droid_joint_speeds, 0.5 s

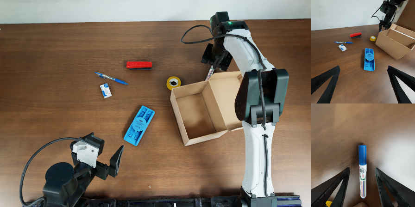R joints 4 148 128 -63 6 32, 524 -224 19, 12 -9 -99, -46 -89 2, 57. L joints -12 1 9 -34 14 2, 192 166 147, 80 -41 -43, -42 -91 8, 98. Camera 70 29 791, 35 -2 -94, -2 -100 1

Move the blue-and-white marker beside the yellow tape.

[0.00, 0.01, -0.01, 0.02, -0.01, 0.00, 0.79, 0.00, 0.00, 0.00, 0.00, 0.00, 0.00, 0.00]
